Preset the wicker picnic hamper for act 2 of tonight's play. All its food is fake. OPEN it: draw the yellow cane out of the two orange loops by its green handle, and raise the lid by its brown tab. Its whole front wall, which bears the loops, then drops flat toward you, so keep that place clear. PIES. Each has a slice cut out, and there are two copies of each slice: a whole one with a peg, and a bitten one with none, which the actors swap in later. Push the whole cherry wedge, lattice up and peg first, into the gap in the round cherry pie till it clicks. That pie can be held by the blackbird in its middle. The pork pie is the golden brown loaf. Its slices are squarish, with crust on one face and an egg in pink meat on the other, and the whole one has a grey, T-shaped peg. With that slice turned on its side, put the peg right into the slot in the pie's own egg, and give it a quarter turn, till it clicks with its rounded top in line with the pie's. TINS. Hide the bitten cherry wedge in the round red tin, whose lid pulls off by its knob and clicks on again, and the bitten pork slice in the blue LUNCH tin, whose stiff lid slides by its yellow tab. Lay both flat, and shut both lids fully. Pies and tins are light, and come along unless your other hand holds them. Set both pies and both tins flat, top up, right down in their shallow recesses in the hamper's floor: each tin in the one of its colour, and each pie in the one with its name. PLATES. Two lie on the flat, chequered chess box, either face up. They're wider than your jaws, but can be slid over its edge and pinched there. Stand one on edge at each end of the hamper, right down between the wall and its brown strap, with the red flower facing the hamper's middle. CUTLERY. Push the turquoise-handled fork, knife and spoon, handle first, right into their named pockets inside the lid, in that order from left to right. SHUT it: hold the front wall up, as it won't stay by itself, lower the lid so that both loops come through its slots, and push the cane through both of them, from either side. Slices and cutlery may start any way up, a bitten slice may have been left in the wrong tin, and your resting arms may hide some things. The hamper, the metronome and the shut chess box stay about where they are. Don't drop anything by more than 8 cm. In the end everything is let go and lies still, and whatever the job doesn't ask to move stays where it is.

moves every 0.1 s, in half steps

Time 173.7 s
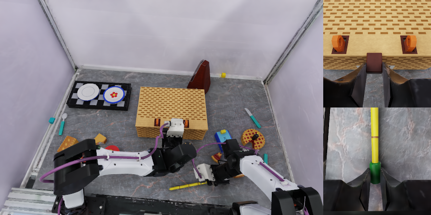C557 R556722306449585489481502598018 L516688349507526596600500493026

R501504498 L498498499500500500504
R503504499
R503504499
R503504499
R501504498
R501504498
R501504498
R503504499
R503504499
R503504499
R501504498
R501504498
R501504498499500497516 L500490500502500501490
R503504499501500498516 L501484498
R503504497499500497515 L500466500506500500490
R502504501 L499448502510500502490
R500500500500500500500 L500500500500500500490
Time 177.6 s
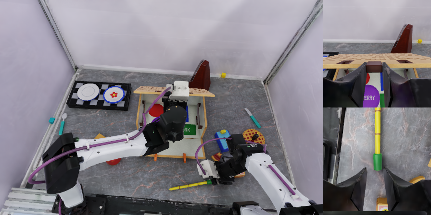C557 R557711305449585487481504598032 L516646368508501600600501492026

L509422584522502498490
L508426590522504498490
L509432593522504498490
L510436591522504498490
L510442595524504499490
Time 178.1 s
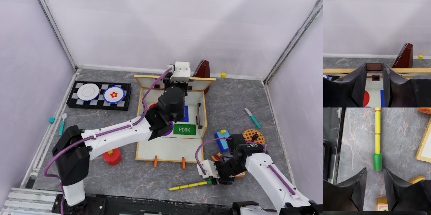C557 R557711305449585487481504598032 L517636382507492599600501493026

L509448599524504499490
L508452594524504499490
L510460597524504499490
L508466601524504499490
L507470594524504499490
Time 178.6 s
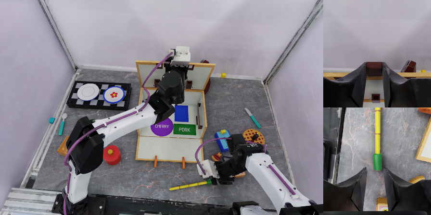C557 R557711305449585487481504598032 L518630399507482598600501493026

L505478597524502499490
L505484593522502498490
L504486584520502498490
L502492572518502499490
L501494561518502499490
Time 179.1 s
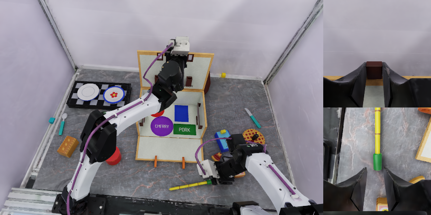C557 R557711305449585487481504598032 L519629413506475597600501494026

L500496556516500498490
L499494543513502499490
L499496539513500499490
L499496534513500499490
L500496537513500499490
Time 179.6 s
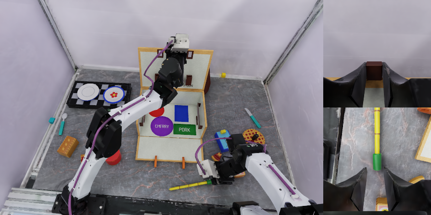C557 R557711305449585487481504598032 L519630420506472596600501494026

L499496534513502499490
L498494525512502498490
L498494525512500498490
L497496527512500498490
L499496530512500498490
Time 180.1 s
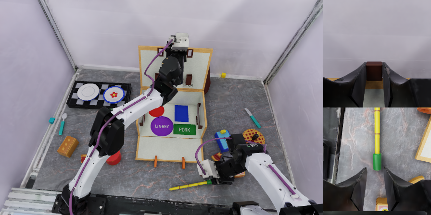C557 R557711305449585487481504598032 L519631423506470595600502494026

L497494523512502498490
L497494518512502498490
L496492514510502498490
L496492514510502498490
L496492514510502498490
L496492514510502498490
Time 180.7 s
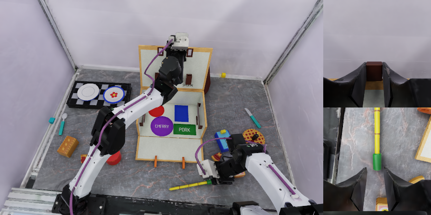C557 R557711305449585487481504598032 L519631424506469595600502494026

L497492512509500499490
L497492507507500499490
L498492506
L497492503
L497492501
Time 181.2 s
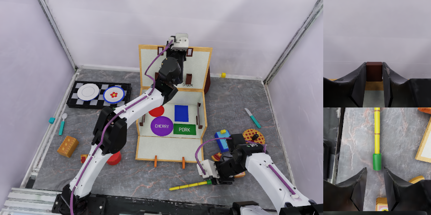C557 R557711305449585487481504598032 L519631425506466594600502494026

L497492501
L497492501
L497492501
L497492501
L497492501
L497492501
L498492499
L498492499
L498492499501502498525
L498492499501500498525
L500484489500500500521
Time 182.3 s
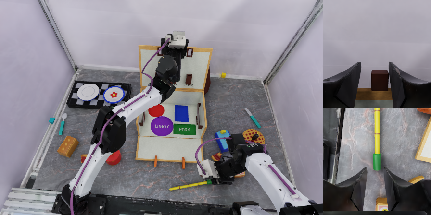C557 R557711305449585487481504598032 L517629427506463593600501494049

L516486472
L520492456494500500500
L518492447494500500500
L517492442494500500500
L516494440494498500500
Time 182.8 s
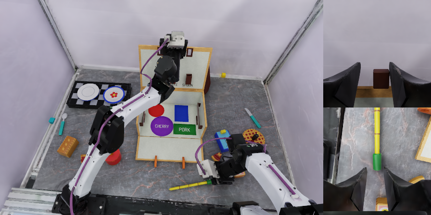C557 R557711305449585487481504598032 L517627425507463592600501492050

L515498443494498500500
L513508447493496501500
L513514453490496502500
L513514453490496502500
L511512453490496502500
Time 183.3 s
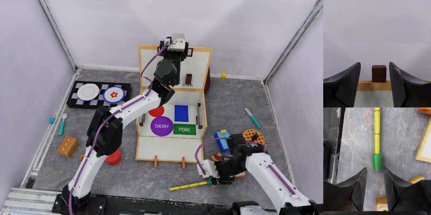C557 R557711305449585487481504598032 L517627421508462592600500492050

L511510453490496502500
L511506457492496503500
L511506463492496503500
L511508468490496502500
L513512469490496502500
